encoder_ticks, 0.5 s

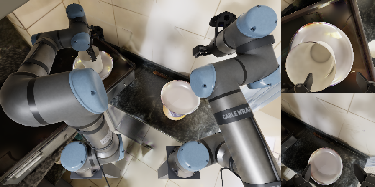R joints -72 -53 -113 -77 82 15, 373 -312 608, 47 0 -88, 1 -100 0, 87. L joints -76 -97 -103 -63 92 74, 567 266 400, 11 7 -99, -86 -50 -13, 88. Camera -109 -37 1134, 49 1 -87, 0 -100 -1
1227,1443,764,1170,2978,2220,87,1186,942,881,1328,3097,2890,88

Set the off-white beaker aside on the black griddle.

1227,1443,764,1170,2978,2220,87,1191,928,837,1388,3094,2894,42
